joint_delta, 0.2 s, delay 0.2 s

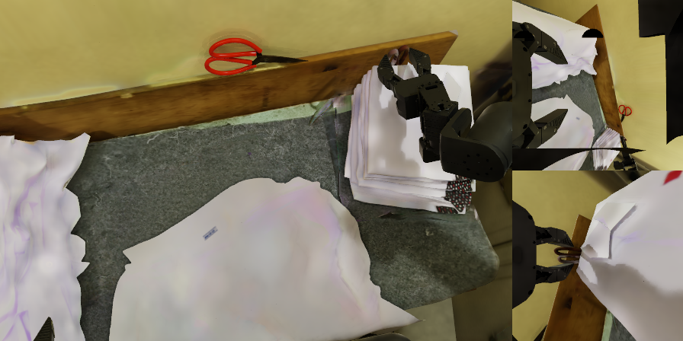R joints -94 -69 105 -108 81 -19 51, 630 -339 183, 86 -16 -48, 4 97 -25, 45. L joints 37 25 81 -147 27 64 -74, 268 436 251, 75 -34 -57, -42 -91 0, 108. Camera 173 67 1015, 31 -6 -95, -20 -98 0

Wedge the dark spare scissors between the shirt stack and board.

R510514502498499513515455
